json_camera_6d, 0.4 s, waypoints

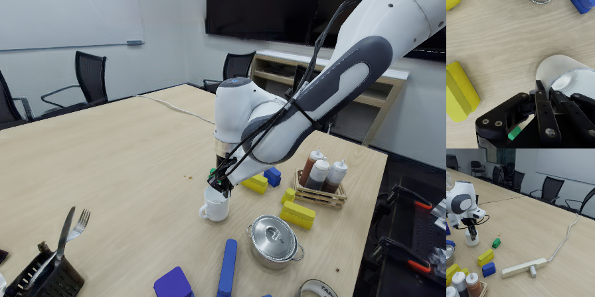R 12 141 605, -3 82 56, -83 29 -47, 6. Camera 534, 5 -82 -57
{"arm": {"position": [0.012, 0.141, 0.605], "rotation": [0.556, 0.484, -0.675, -0.830, 0.291, -0.475], "gripper": 0.006}}

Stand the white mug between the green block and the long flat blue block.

{"arm": {"position": [0.007, 0.150, 0.610], "rotation": [0.550, 0.494, -0.673, -0.834, 0.283, -0.474], "gripper": 0.000}}
